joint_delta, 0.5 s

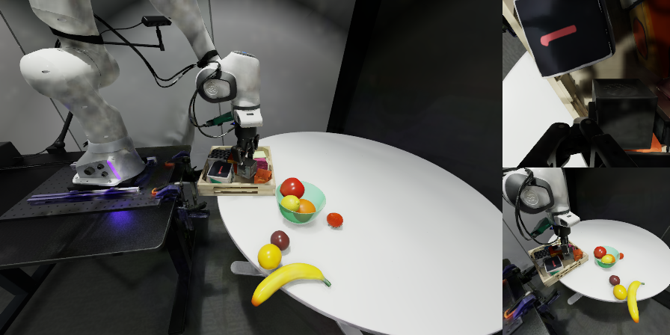R joints -8 12 0 -146 -2 158 34, 452 -58 104, -1 0 -100, 63 77 -1, 54. Camera 394 -641 478, 11 82 -56, 99 -13 0

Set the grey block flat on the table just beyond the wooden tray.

R511487541720501268389460
